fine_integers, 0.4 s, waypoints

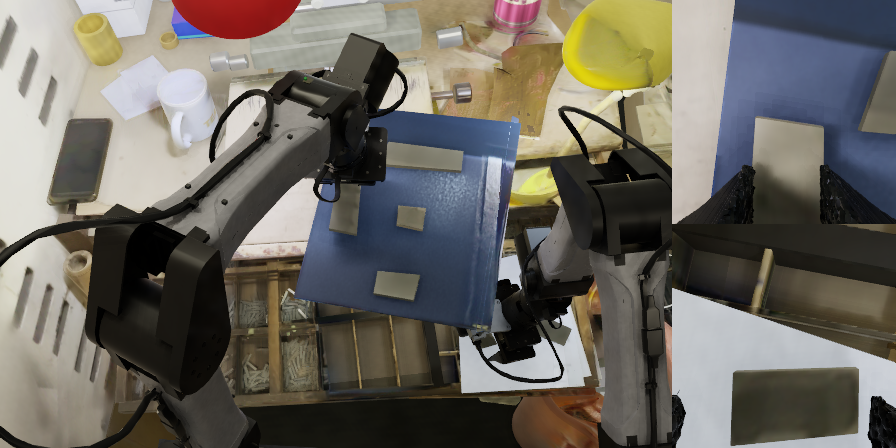R 281 -121 -204, -1 42 -91, 93 33 14, 87. L 374 95 144, 40 1 -91, -2 -100 -2, 30. Camera -111 24 816, 51 11 -86, 7 -99 -8
28137,-12083,-20431,-16134,-23456,-5016,8695,37431,9528,14420,-30625,399,-6460,3039

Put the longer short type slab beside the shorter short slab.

29000,-11852,-21142,-16202,-23427,-5377,8652,37297,9577,13214,-30656,118,-6441,0
